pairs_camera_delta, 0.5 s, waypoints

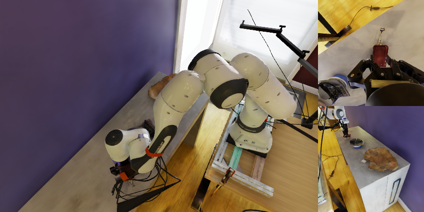R -163 332 995, 1 63 78, -89 36 -28, 51. Camera 1032, 0 -62 -79

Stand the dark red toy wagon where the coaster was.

position x=-9 y=+6 z=+10 rotation rx=+1.1 ry=+0.3 rz=+1.0 grip=-40
